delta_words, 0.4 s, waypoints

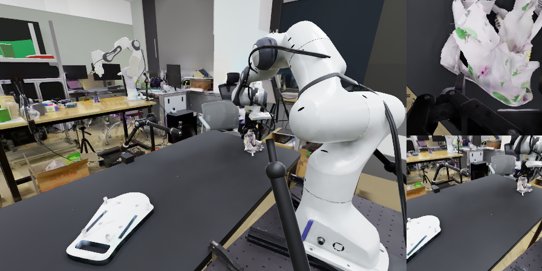R 284 425 1144, -1 100 1, -95 0 -31, 83. Camera 485, 0 33 94, 100 0 0

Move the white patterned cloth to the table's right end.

R left 2 up 91 away 8 tipaway 0 open 1
